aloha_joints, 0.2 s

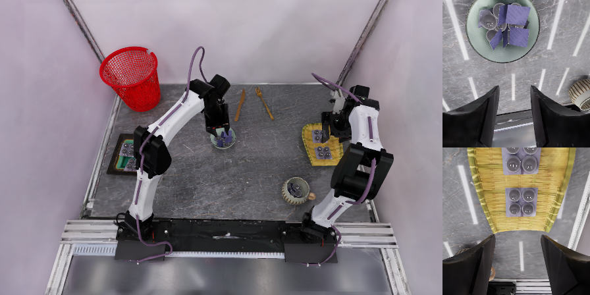R joints -20 99 84 -58 -5 -19, 334 -417 135, 31 0 -95, 1 -100 0, 62. L joints -35 127 126 -75 4 -40, 357 14 149, 15 -21 -97, 6 -97 22, 40. Camera -170 -23 956, 49 4 -87, 2 -100 -4
[-0.605, 2.218, 2.198, -1.305, 0.072, -0.692, 0.47, -0.355, 1.722, 1.458, -1.010, -0.096, -0.334, 0.73]

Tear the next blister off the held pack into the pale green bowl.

[-0.605, 2.232, 2.195, -1.303, 0.074, -0.690, 0.47, -0.356, 1.722, 1.454, -1.011, -0.098, -0.333, 0.73]
